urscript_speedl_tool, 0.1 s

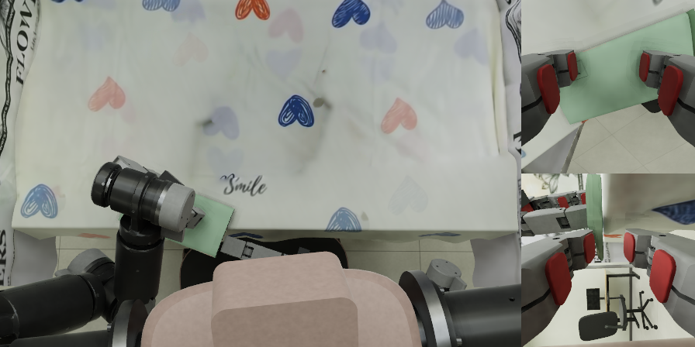R -67 1180 83, -94 5 33, 5 100 -2, 44. L -168 1152 172, 8 99 10, 74 1 -68, 90. Camera 1173, 0 98 19, 100 0 0

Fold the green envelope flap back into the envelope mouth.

speedl(in_tool([0.005, -0.006, 0.010, 0.00, 0.00, 0.00]), a=5) # right
rq_move(150) # right
speedl(in_tool([0.000, 0.000, 0.000, 0.00, 0.00, 0.00]), a=5) # left
rq_move(40) # left
